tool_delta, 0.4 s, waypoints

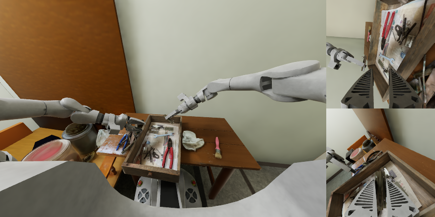R 33 434 594, -76 65 9, 49 47 74, 30. L -154 443 501, 81 51 29, -49 86 -14, 50. Base. Camera 582, -1 51 86, 100 1 0

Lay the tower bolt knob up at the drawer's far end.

R508521501489484474493 L475518483480499501480 B500500500
